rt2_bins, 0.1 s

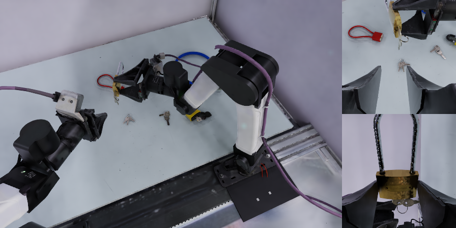R 361 -15 156, 64 76 -2, -2 -1 -100, 57. L 269 75 173, 74 -64 -19, -65 -76 1, 36. Camera -111 -10 700, 48 -18 -86, -37 -93 -1

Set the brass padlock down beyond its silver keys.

0 129 126 128 128 128 133 208 128 128 127 128 128 128 146
